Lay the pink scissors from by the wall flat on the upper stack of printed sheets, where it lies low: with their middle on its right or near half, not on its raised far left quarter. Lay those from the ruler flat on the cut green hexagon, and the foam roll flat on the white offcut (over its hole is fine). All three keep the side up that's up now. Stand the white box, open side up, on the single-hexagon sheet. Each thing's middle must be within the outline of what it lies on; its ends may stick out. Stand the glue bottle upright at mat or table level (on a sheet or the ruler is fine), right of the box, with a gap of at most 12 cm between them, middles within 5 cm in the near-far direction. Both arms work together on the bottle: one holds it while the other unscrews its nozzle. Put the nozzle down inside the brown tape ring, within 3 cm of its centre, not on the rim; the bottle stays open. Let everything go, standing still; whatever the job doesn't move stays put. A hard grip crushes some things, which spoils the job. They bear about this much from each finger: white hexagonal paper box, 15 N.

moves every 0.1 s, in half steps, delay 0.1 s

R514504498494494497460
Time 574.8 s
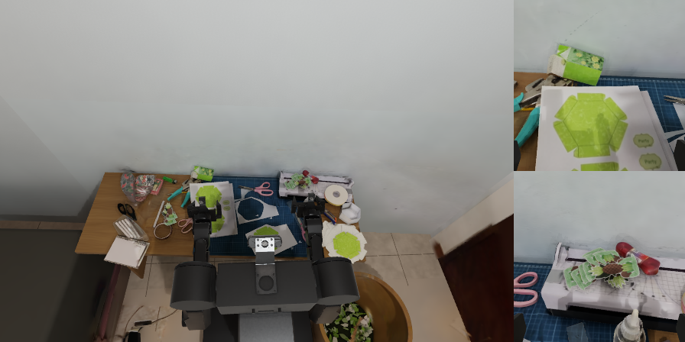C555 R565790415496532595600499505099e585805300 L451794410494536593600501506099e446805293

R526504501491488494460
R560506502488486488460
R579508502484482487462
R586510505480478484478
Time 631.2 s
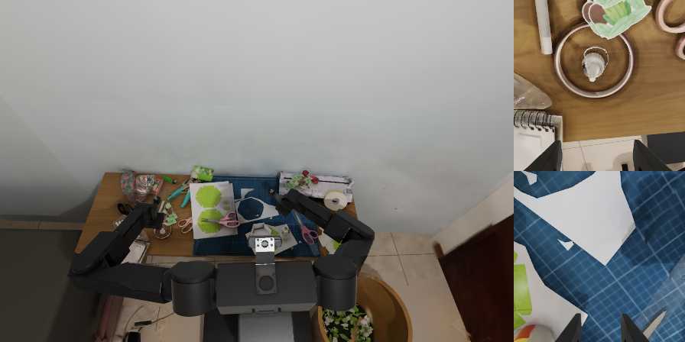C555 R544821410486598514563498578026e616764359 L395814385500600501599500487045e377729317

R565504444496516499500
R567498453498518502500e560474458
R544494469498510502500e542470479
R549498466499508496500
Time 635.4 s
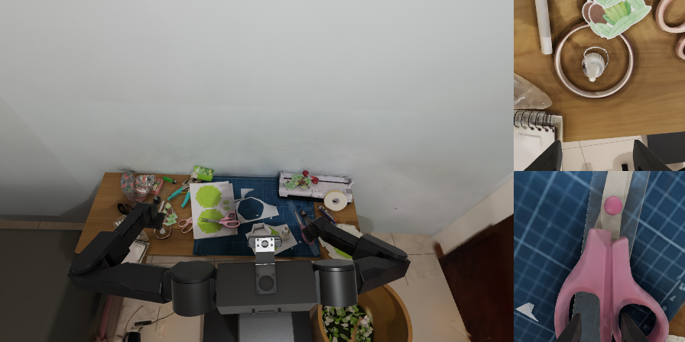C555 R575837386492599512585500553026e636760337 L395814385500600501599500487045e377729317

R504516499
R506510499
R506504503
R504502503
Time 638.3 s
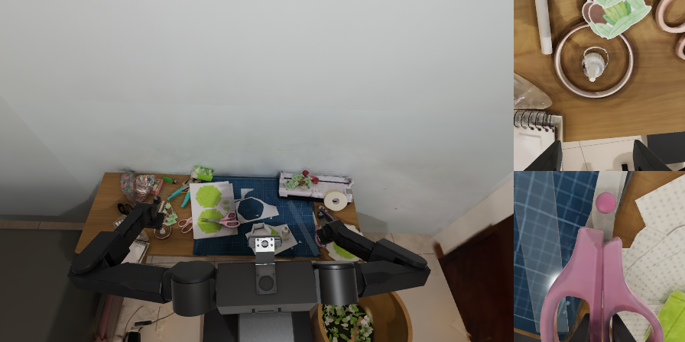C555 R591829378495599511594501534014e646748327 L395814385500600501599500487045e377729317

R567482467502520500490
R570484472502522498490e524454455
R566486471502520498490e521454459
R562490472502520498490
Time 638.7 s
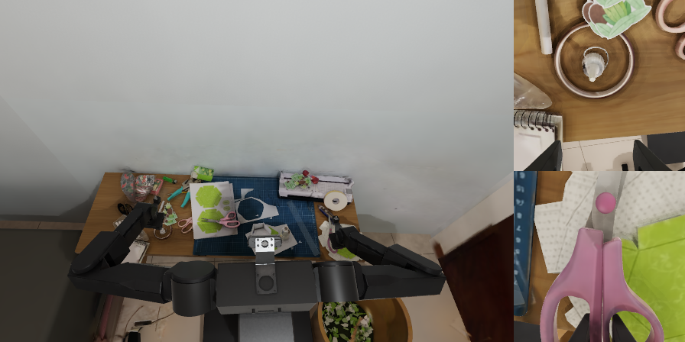C555 R606829371496599512599502516014e651739319 L395814385500600501599500487045e377729317

R561500478502518498490
R551504487502514498490
R542510489501512496490
R531502495503506496490
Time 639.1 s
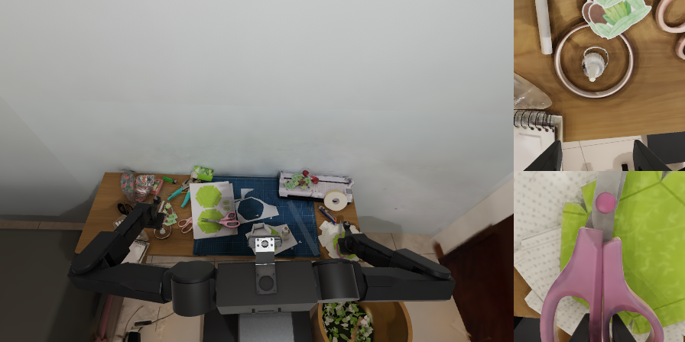C555 R614832366498599513600502506014e653735315 L395814385500600501599500487045e377729317

R520502501502504498490
R515504505
R511508506
R508508503
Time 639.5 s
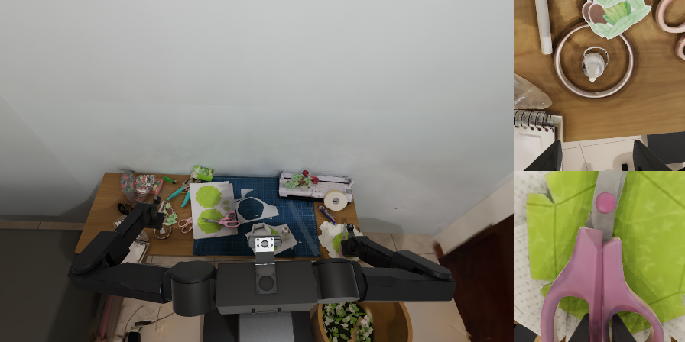C555 R618834366499599513600500503014e653735314 L395814385500600501599500487045e377729317

R504508501500502500490
R498506502
R491506503
R491508505
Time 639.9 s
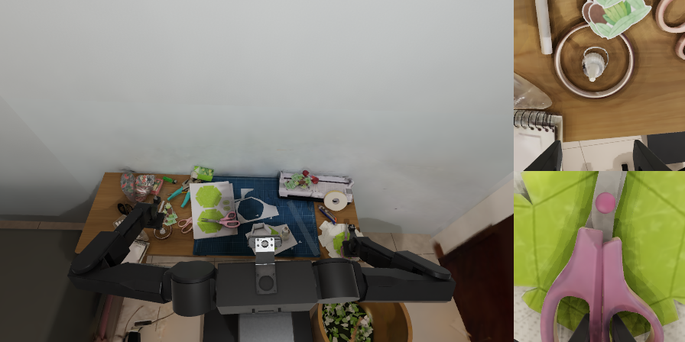C555 R619836366500599513600500502014e653736314 L395814385500600501599500487045e377729317

R493508505
R491504503
R491500503
R492498501
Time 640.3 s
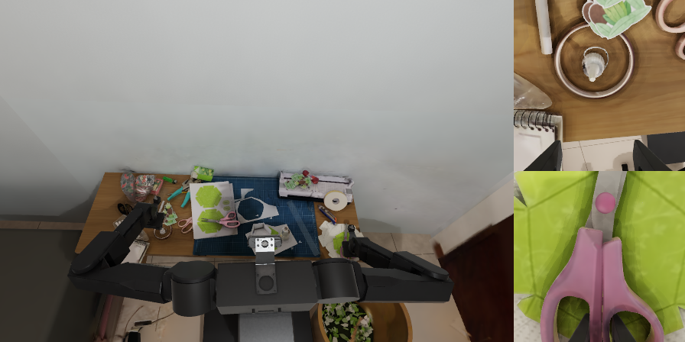C555 R619837366500599513600500502014e652738314 L395814385500600501599500487045e377729317

R492498501
R492498501
R492498501
R492498501
R492498501
R496498501
hold
R498498502502500500514
R498498502502500500510
R498498500500500502509
hold
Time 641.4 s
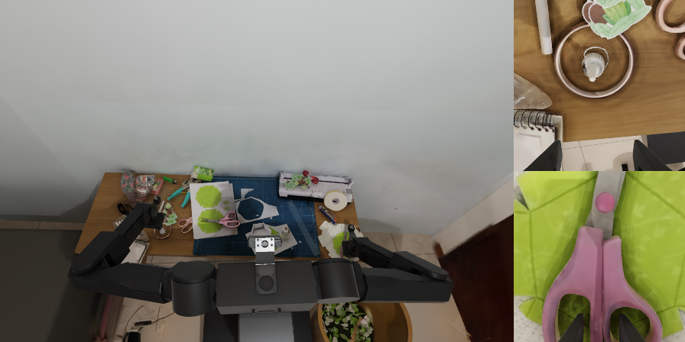C555 R619837366500599514600500502023e652738314 L395814385500600501599500487045e377729317

hold
hold
R504494501
R508490501
R508478503
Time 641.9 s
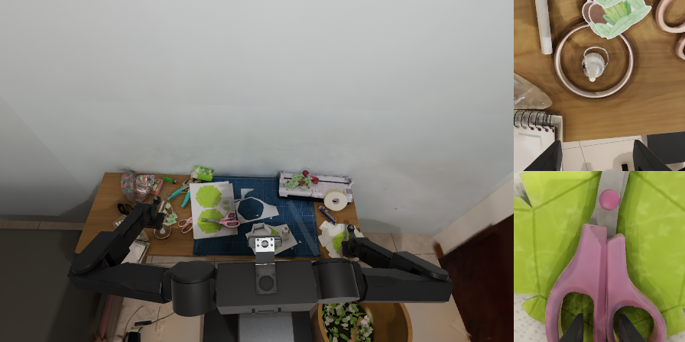C555 R618837366499599513600501502023e653737314 L395814385500600501599500487045e377729317

R510468504
R511454508505498497500
R508450512505500497500
R500448522513502498500
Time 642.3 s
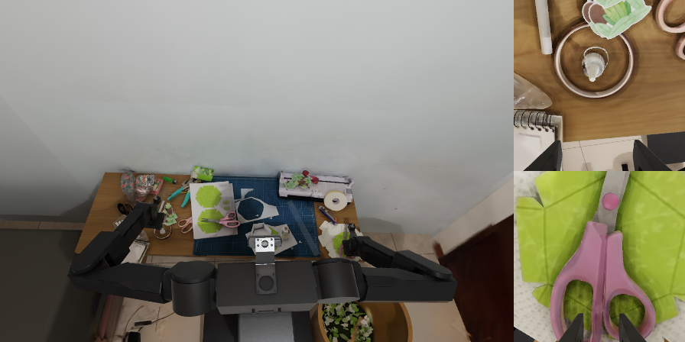C555 R618831366499599514600501502023e653733314 L395814385500600501599500487045e377729317

R498448536521502498500
R503454553529502497540
R505464564535504498540
R506472570539506499529
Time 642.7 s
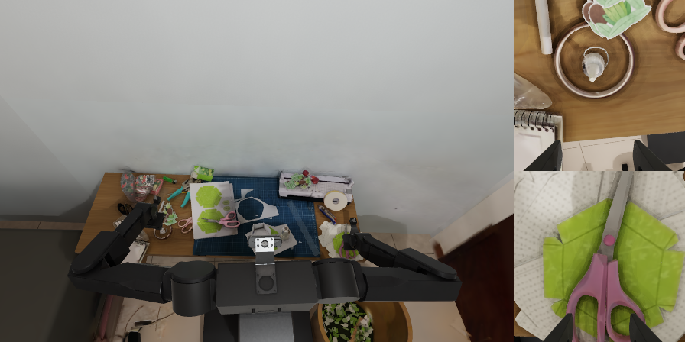C555 R618824376501595533600499499057e654731314 L395814385500600501599500487045e377729317

R504476572539506499510
R502482571539506499500
R497486573538506501500
R508492572537508498500
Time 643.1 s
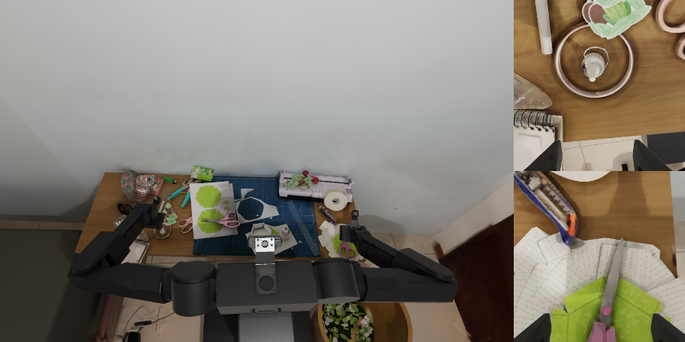C555 R617819388502583555600499497066e653734313 L395814385500600501599500487045e377729317

R511494575539510497500
R511494577539510499500e479570494
R511494579539510499500e474574496
R517496576539510499500
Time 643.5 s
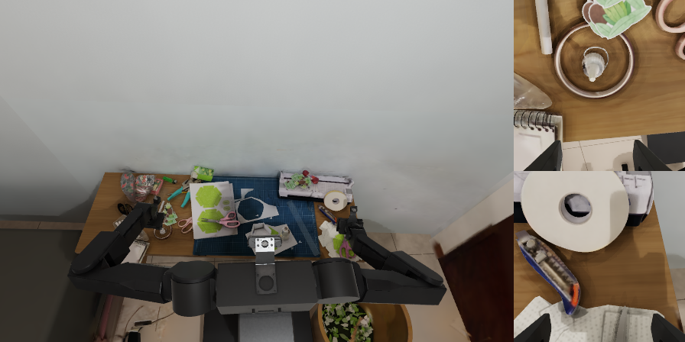C555 R617817402506564576600500493066e650745313 L395814385500600501599500487045e377729317

R517508564529508499500
R518502550520508499500
R518496548516508499500
R517502542513506498500
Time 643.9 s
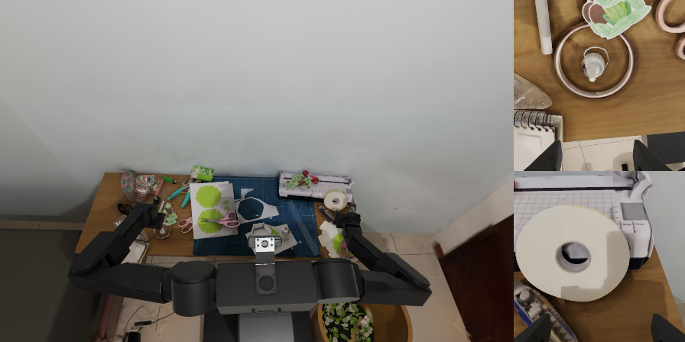C555 R618818412509549587599501490066e645756314 L395814385500600501599500487045e377729317

R513504541510504500500
R512504535507504497500
R514502525505504497500
R508502522
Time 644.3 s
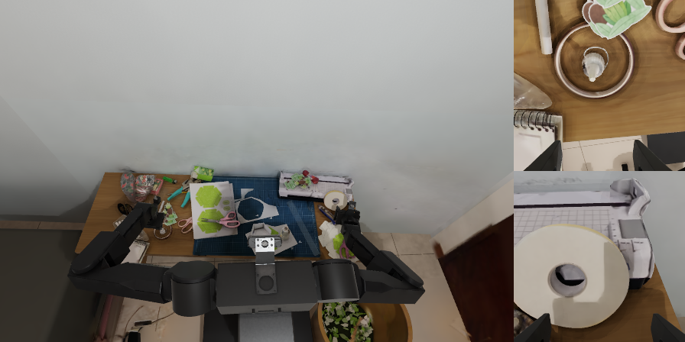C555 R619819418510545589599502488066e643760316 L395814385500600501599500487045e377729317

R507508517
R507508519
R505510519
R505510517
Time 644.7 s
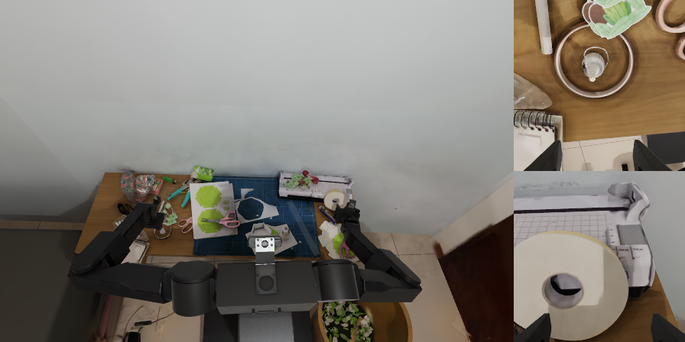C555 R619820420510544589599502488066e642761318 L395814385500600501599500487045e377729317

R504506513
R504502511
R505500509
R505498509
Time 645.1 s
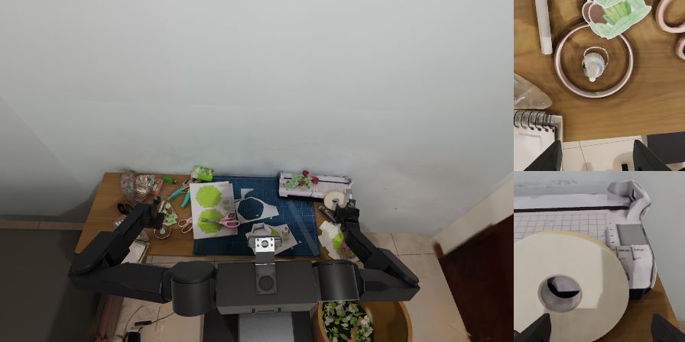C555 R620821421511544589599502487066e641762318 L395814385500600501599500487045e377729317

R503500507
R503500507
R501500504
hold
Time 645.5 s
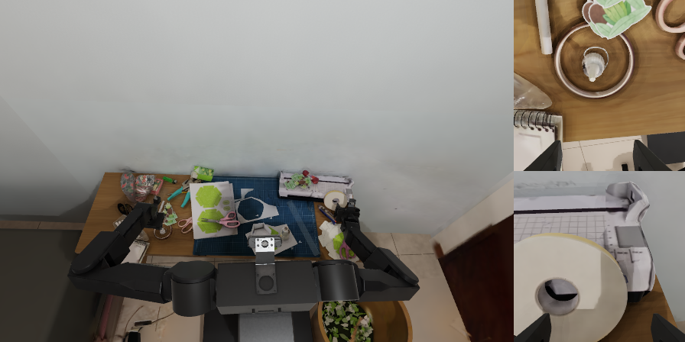C555 R620821422511544589599501487066e641762319 L395814385500600501599500487045e377729317

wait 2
R500506512
R500512524
R501516529
R506518523
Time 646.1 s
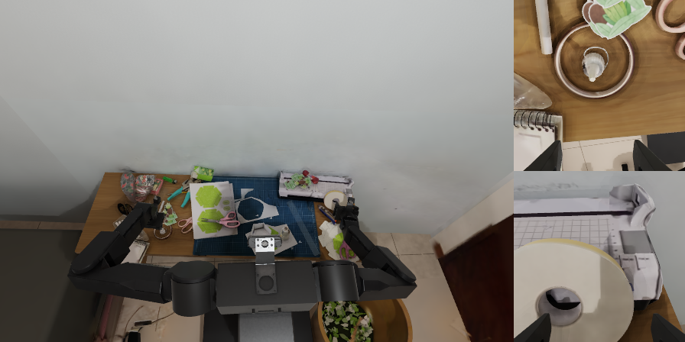C555 R619822426510543590599502488066e640764321 L395814385500600501599500487045e377729317

R508516512
R507512507
R503508509
R500508512
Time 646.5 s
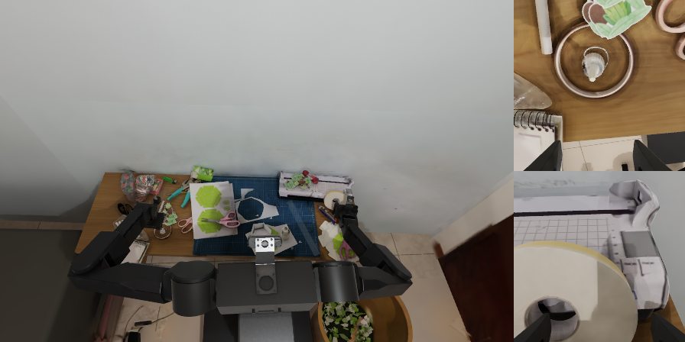C555 R620825428511544589599501487066e638765324 L395814385500600501599500487045e377729317

R502508513
R503508509
R507508509
R506510511
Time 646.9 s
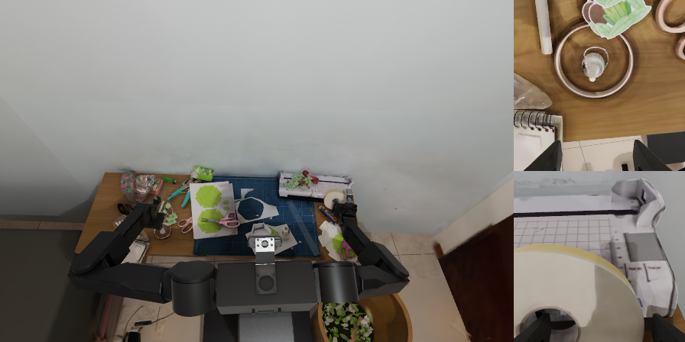C555 R620826430511544589599501487066e637766325 L395814385500600501599500487045e377729317

R505506507
R504504501
hold
hold
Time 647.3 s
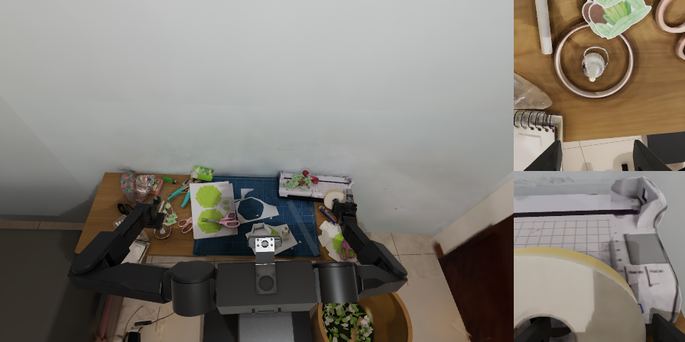C555 R620827432511544589599501487066e636767326 L395814385500600501599500487045e377729317

hold
R504500499500500500490
R507502497500500500490
R509500497500500500460
R509502497500500500460
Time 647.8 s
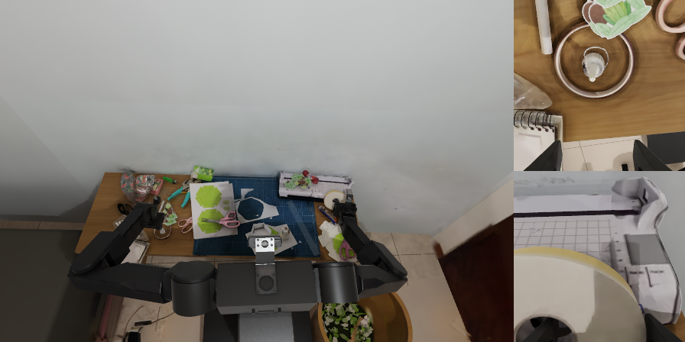C555 R620827432510544589599502488042e636767326 L395814385500600501599500487045e377729317

R507500497500502500460
R509500497500502500460
R505498497500500500460
R505498497500500500460
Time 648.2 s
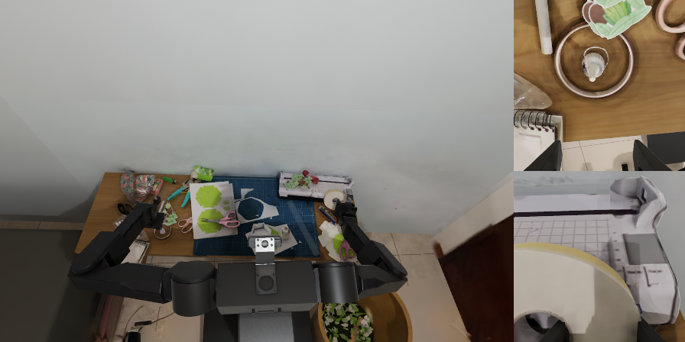C555 R621827432510543589599502488041e636767326 L395814385500600501599500487045e377729317

R507492497
R509488495
R508480491
R513470486
R502456486
R492450486500500498490
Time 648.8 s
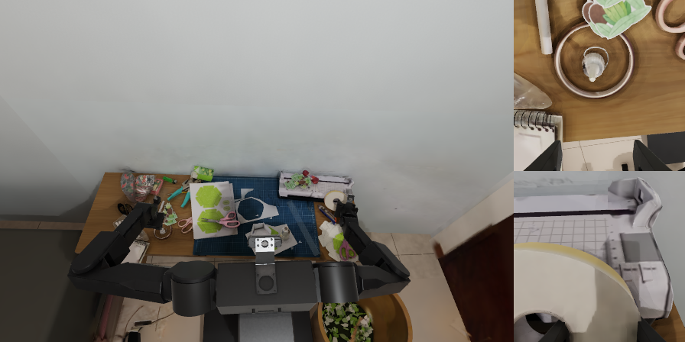C555 R622824429511544589599501487041e638765325 L395814385500600501599500487045e377729317

R460446485494494499490
R436444485490490500490
R421450490490486498490
R412466493486484498490
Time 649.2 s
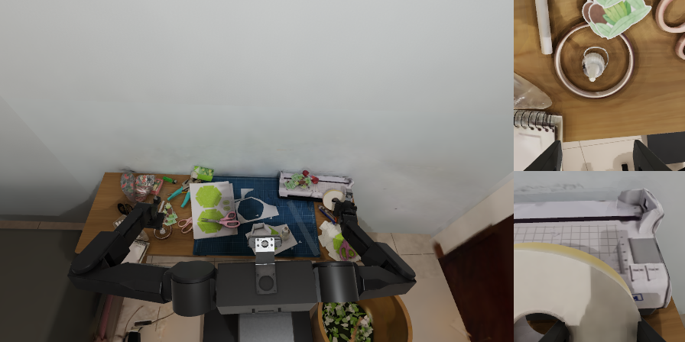C555 R613818426510552585599499489041e640762324 L395814385500600501599500487045e377729317

R413468499488486498490
R412468503488486500490e485508526
R411476499486486500490e483512527
R403480499487486502490
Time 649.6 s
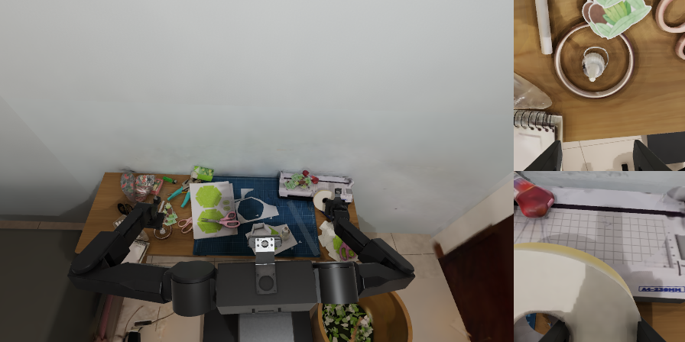C555 R601815424507563578600495496041e639761329 L395814385500600501599500487045e377729317

R429482502493488503490
R435480503493490503490
R432484496486490500490
R405478498486486500490
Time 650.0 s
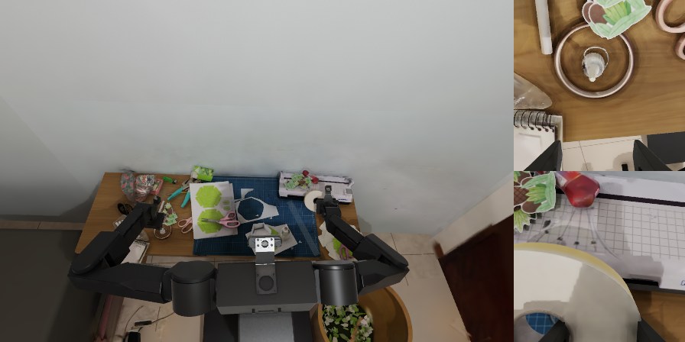C555 R591814424503569572600494501041e636762334 L395814385500600501599500487045e377729317

R427478501494488501490
R431486502493488503490
R431496498486490500490
R410490505486488500490
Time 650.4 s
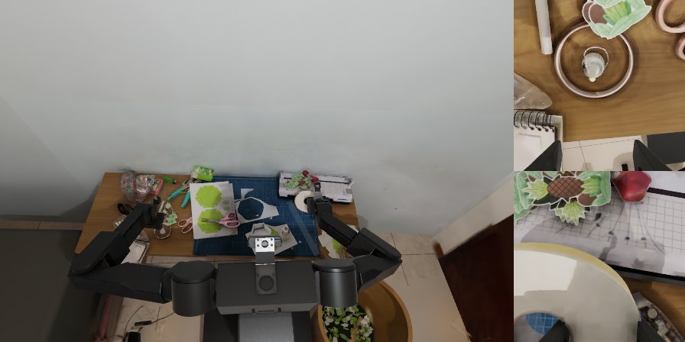C555 R579813423500576565600494507041e632763341 L395814385500600501599500487045e377729317

R407494512486486500490
R416504514484488497490e447518550
R426512516484490497490e443518547
R424522515482492499490
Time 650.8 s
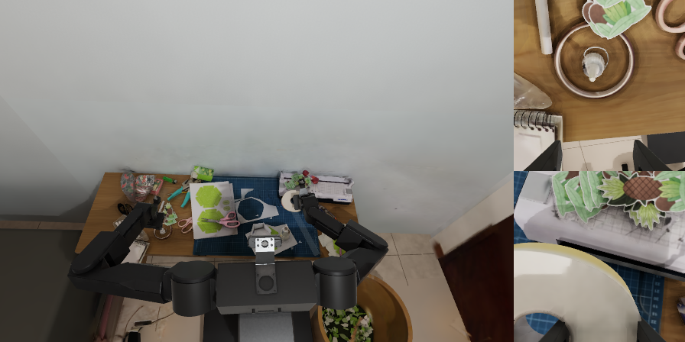C555 R560813424495584554598495518041e621766353 L395814385500600501599500487045e377729317

R430522518482490497490
R429520524484490497490
R457514515490496498490
R457516513488496498490
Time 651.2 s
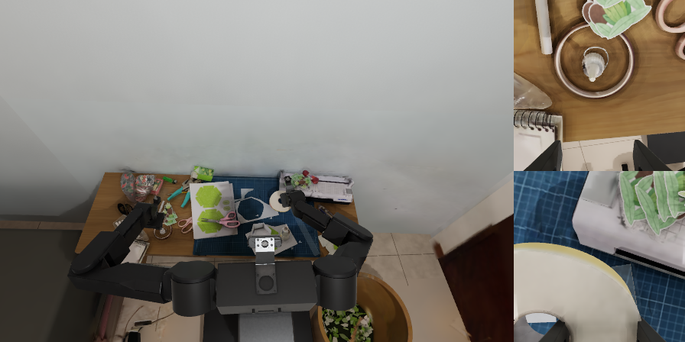C555 R546817427492589544597496524041e610767361 L395814385500600501599500487045e377729317

R447522513482492497490
R427522522482490497490
R444508517490494498490
R457514515490496496490
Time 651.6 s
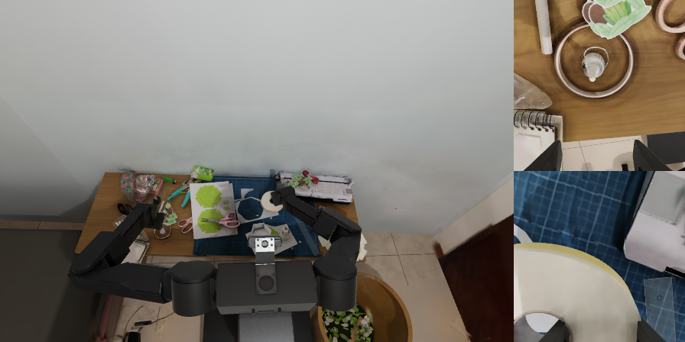C555 R537820428491594534596498530041e601767367 L395814385500600501599500487045e377729317

R451524514485492495490
R436528519483492495490
R447510515490494498490
R461518512490496498490
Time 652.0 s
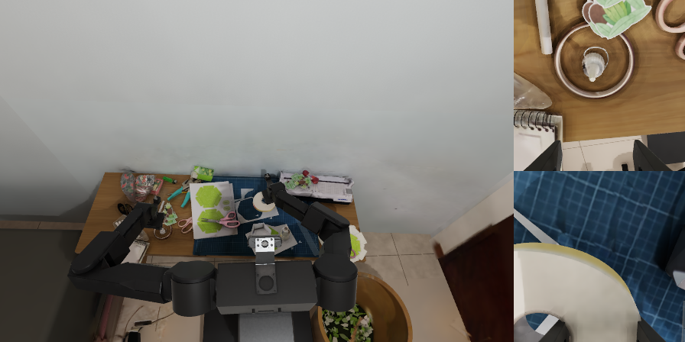C555 R524824430491597524593500536041e590767373 L395814385500600501599500487045e377729317

R474530510489496496490
R475536514489500494490
R468520507494498499490
R481516507
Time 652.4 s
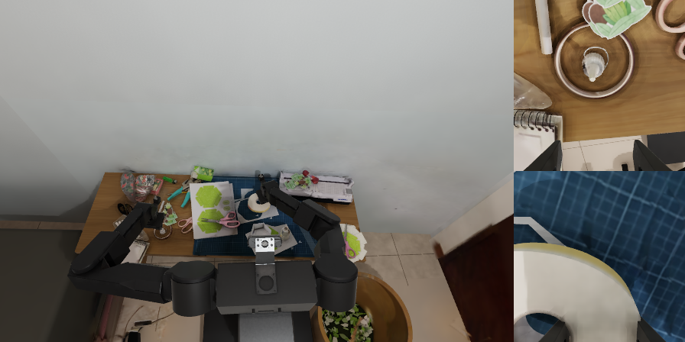C555 R519830431492598517593501537040e582766375 L395814385500600501599500487045e377729317

R497520508498498498490
R497524504
R489518502
R488514500
